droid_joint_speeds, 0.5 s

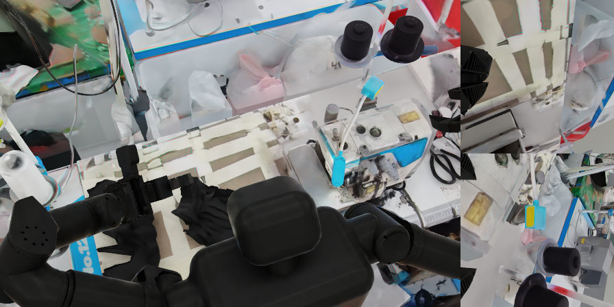R joints 36 -52 -91 -121 -20 65 96, 265 -549 299, 72 39 -57, 48 -88 0, 94. L joints 16 136 1 -141 147 0 -15, 366 90 147, 31 -76 -57, -37 -65 66, 9. Camera -251 197 1327, 48 -18 -86, -35 -94 0

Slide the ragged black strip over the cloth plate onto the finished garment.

[0.00, 0.00, 0.00, 0.00, 0.00, 0.00, 0.00, 0.00, -0.15, -0.41, 0.04, -0.36, -0.08, -0.02, 0.50, 1.00]
